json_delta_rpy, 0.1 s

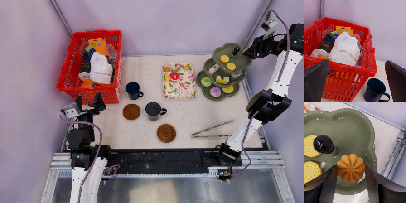R 468 -442 324, 77 42 -48, 47 -88 -2, 43. L 206 323 345, 94 15 31, 7 -97 25, 86. Camera -170 27 954, 49 3 -87, 0 -100 -4

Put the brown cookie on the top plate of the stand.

{"right": {"position": {"x": 5.8, "y": 1.4, "z": -7.9}, "rotation": {"roll": -0.2, "pitch": -0.2, "yaw": 0.1}, "grip": 0.42}}
